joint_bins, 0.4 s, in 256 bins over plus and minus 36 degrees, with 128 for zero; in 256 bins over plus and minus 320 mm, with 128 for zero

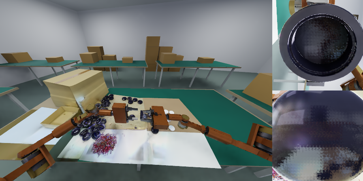R joints -17 46 42 -98 145 29 -93, 711 -47 210, 8 100 0, 100 -8 -1, 62. L joints 3 67 -47 -80 -123 43 -19, 720 -2 213, -8 -100 0, 1 0 100, 83. Base. Camera 366 1 635, 84 -1 -54, -1 -100 0

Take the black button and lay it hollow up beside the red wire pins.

128 128 128 128 128 128 128 169 125 134 133 129 132 122 125 237 128 128 128
